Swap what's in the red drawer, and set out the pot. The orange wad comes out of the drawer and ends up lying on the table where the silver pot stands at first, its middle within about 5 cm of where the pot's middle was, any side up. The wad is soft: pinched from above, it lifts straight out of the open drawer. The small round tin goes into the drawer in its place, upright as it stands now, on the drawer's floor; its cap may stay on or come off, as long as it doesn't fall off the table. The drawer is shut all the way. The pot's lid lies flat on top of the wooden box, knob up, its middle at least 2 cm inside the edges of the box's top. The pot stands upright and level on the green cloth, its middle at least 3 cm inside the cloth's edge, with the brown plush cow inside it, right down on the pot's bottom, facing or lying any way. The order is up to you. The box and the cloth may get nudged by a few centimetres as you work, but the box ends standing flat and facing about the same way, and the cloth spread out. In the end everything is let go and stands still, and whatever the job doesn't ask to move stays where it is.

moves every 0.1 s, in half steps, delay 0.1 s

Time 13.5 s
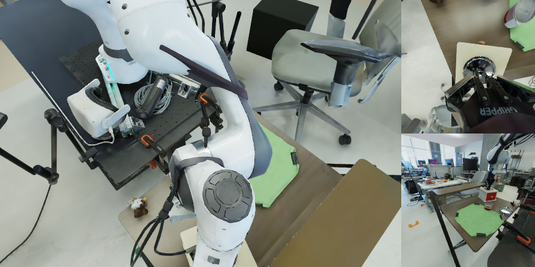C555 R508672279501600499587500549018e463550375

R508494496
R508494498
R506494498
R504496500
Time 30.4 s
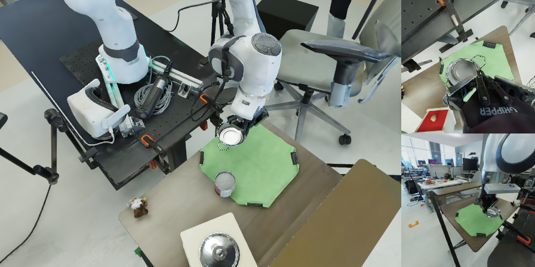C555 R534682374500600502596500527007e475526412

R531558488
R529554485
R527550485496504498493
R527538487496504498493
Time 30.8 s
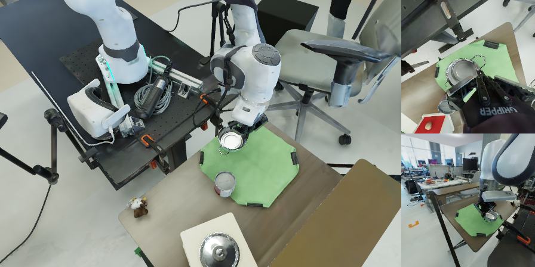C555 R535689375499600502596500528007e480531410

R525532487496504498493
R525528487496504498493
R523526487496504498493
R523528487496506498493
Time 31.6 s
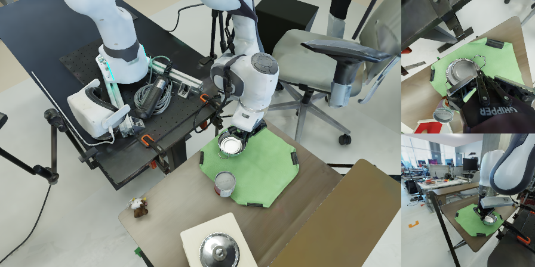C555 R535695374499600501596501527007e483535408

R523512489
R523510489
R523508489
R523508489
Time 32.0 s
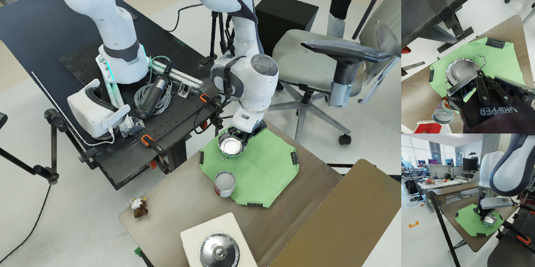C555 R536696374499600501596501527007e484536408

R518508491
R510508493
R504506496
hold
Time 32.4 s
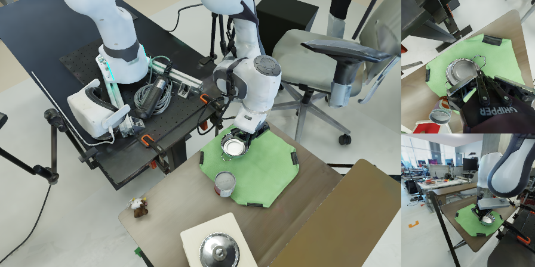C555 R538697373500600500597500525007e485537407

hold
hold
hold
R498500498502498500523
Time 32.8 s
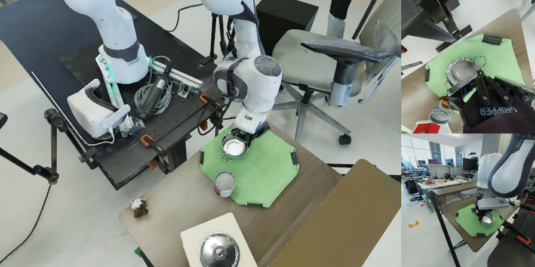C555 R538697373500600500597500525007e485537407

R498500498502498500523
R498500498502498500522
R498500500500498500514
R500498502500498500505
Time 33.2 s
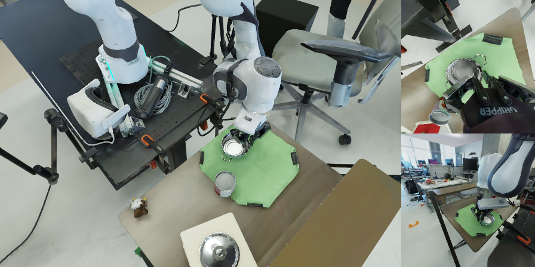C555 R538697373500600500597500525028e485538407

R500496502
R500496502
hold
hold
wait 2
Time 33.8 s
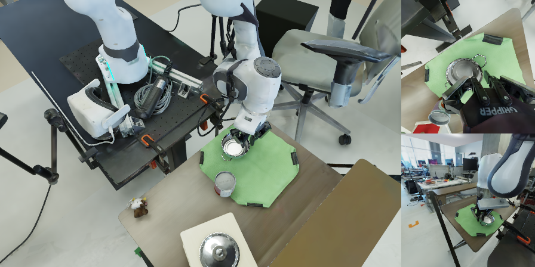C555 R538697373500600500597500525030e485538407

hold
R500472500
R500446500
R475416487
R443394475
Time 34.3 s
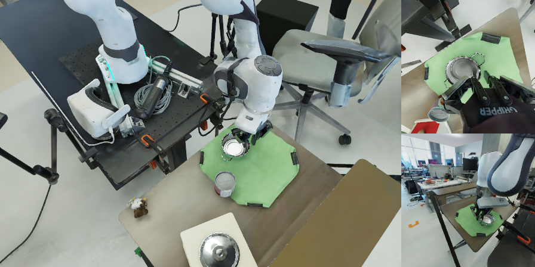C555 R540693372502600499597498526030e482535407

R412408467502500504506
R394428462504500504506
R386450462504500506505
R409470477506500506500
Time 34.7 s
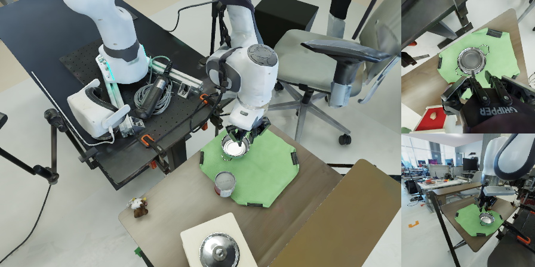C555 R530682364502600498596498526036e475527408

R413482479504498504500
R415488478504498504500
R407490469
R425490476
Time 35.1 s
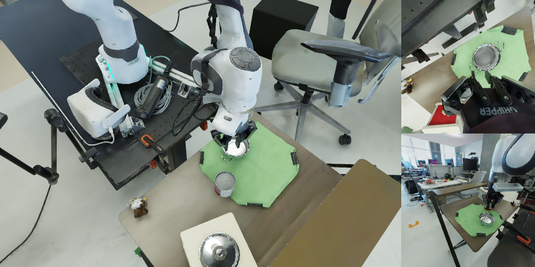C555 R521681359501600499596500527036e470525406

R423490472502500502508
R421492470502498500508
R414492463502498500506
R429492470
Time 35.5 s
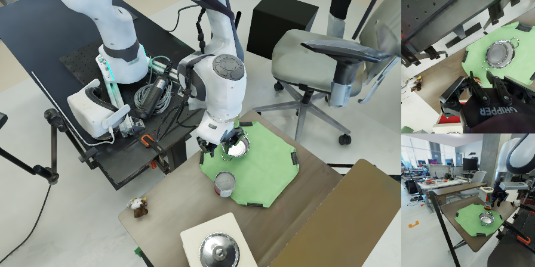C555 R509681353499600500596501528044e465524403

R430492468
R428494468
R420494464
R433494474
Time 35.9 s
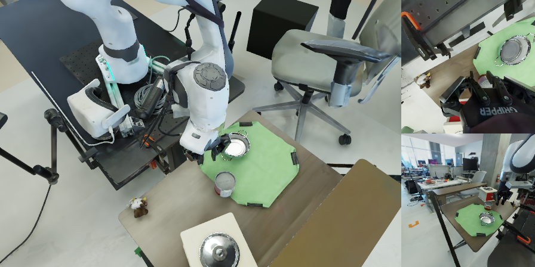C555 R499681346499600500596501529044e461523400

R429494470500500498508
R428494468500500498508
R420494462500500498506
R435494473
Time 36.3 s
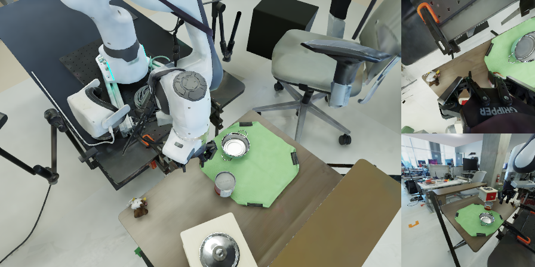C555 R490681341499600501596501529053e457523397

R433494470500500498504
R432494468
R424494462
R440494469
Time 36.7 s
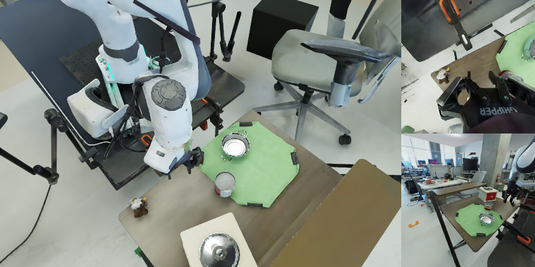C555 R478681335499600501595501531057e452523395

R436494463
R436496459
R428496452500500498500
R442498461
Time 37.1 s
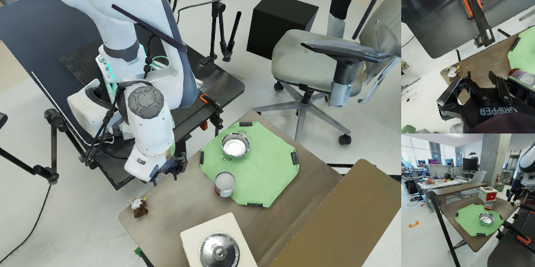C555 R468681329499600500595501531057e448523393

R444502463500500498508
R450504467502502498507
R452506469502502498506
R456508470
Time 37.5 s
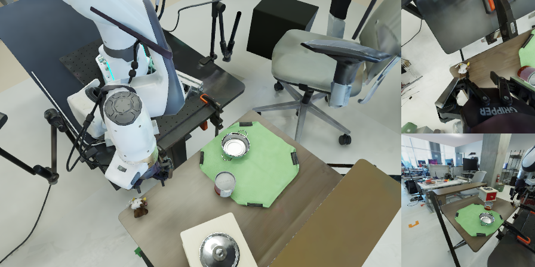C555 R460680323500600498595501532064e444524391

R463510474
R475510483
R483510487
R485510489
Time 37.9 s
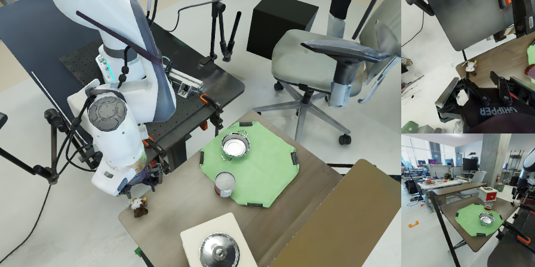C555 R455680320500600498595501532064e442524389

R485508489506502498500
R483508489506502498500
R483508489506502498500
R482508491506502498500
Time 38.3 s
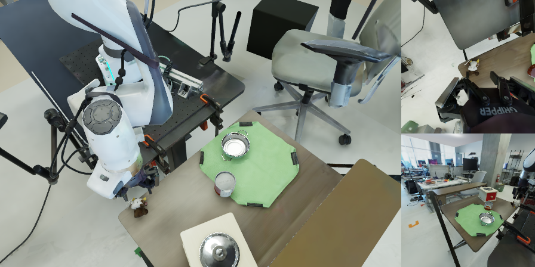C555 R452680318500600498595501532064e441525388

R488508493506502498500
R492506498506504498500
R498506500506504498500
R500506502506504498500
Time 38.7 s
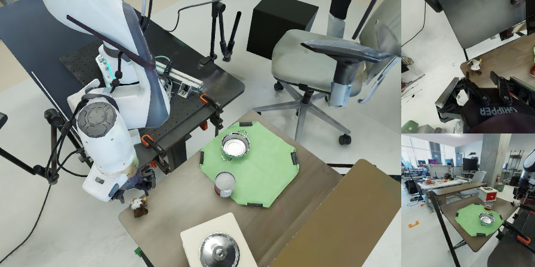C555 R451680317500600498595501533064e441525388

R500506502506504498500
R500506502506504498500
R500506500
R500504500
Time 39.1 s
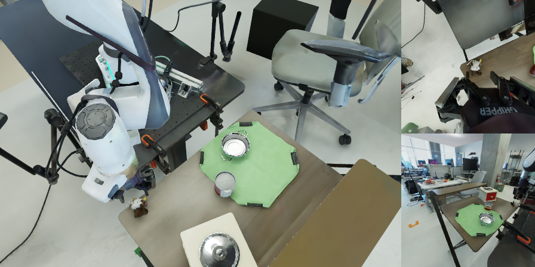C555 R451681318500600500595500531064e441525388

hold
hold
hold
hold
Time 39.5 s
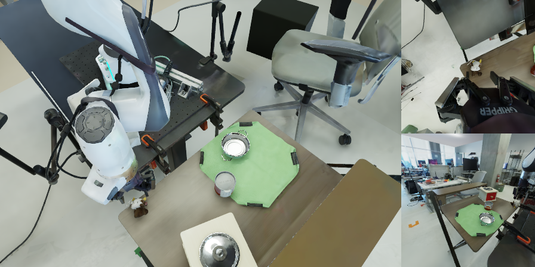C555 R451681318500600500595500531064e441526387

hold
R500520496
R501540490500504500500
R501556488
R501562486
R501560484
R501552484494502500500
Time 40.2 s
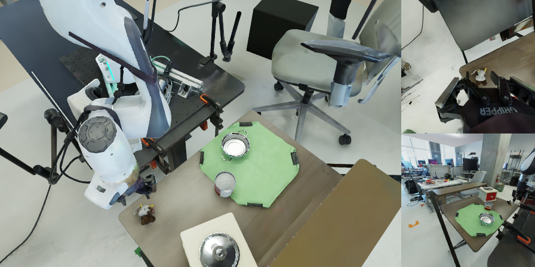C555 R451688318500600503596499530064e442530382

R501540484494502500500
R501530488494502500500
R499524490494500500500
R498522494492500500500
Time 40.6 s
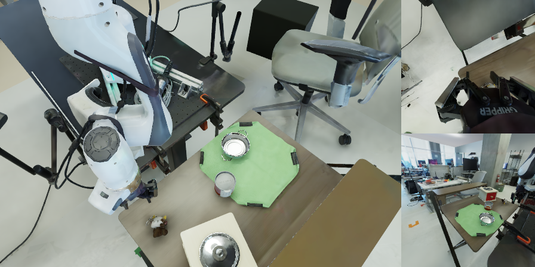C555 R451693317500600503596499529064e442534379

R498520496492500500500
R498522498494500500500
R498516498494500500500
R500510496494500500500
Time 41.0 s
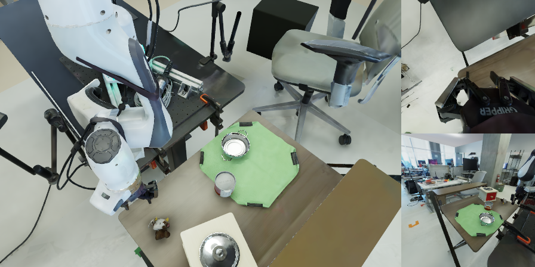C555 R451696318500600503596499529064e442536377

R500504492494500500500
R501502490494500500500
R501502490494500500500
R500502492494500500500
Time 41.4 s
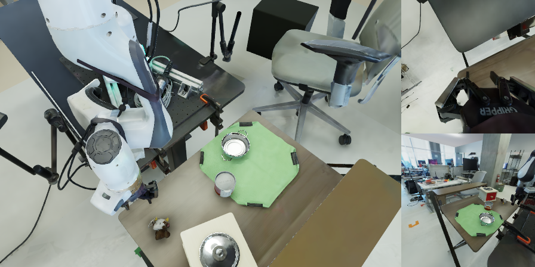C555 R451697318500600503596499529064e442536377

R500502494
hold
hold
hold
